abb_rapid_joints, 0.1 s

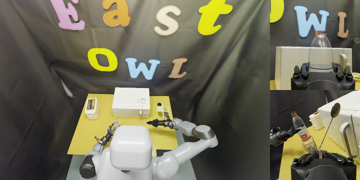R joints 49 27 -132 91 95 23 -54, 415 -170 216, 14 92 -36, 90 -27 -35, 9. L joints 93 -71 -33 -105 -19 -24 30, 398 147 203, 84 -53 14, -53 -85 2, 63. Camera -72 -51 1382, 62 2 -78, 3 -100 0
T_ROB_R: MoveAbsJ [49.2,27.2,-131.9,91.2,95.2,23.0,-54.4], vmax, fine, tool0;
T_ROB_R: g_MoveTo 8.8;
T_ROB_L: MoveAbsJ [92.8,-71.2,-32.9,-104.6,-19.4,-24.2,29.7], vmax, fine, tool0;
T_ROB_L: g_MoveTo 62.5;

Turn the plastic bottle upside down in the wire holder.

T_ROB_R: MoveAbsJ [47.2,27.8,-130.6,90.3,95.9,25.0,-55.7], vmax, fine, tool0;
T_ROB_R: g_MoveTo 0.0;
T_ROB_L: MoveAbsJ [93.4,-70.9,-33.5,-106.6,-19.6,-22.7,29.4], vmax, fine, tool0;
T_ROB_L: g_MoveTo 54.4;
